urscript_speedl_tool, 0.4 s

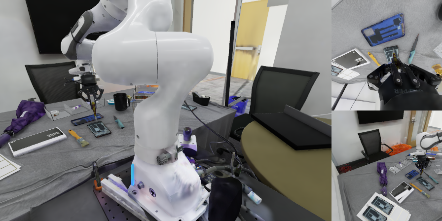R -384 331 851, 17 93 -33, 92 -2 39, 18. Camera 433, 0 38 92, 100 0 0

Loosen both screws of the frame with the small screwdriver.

speedl(in_tool([-0.007, 0.004, -0.017, 0.01, -0.01, -0.01]), a=5)
rq_move(255)
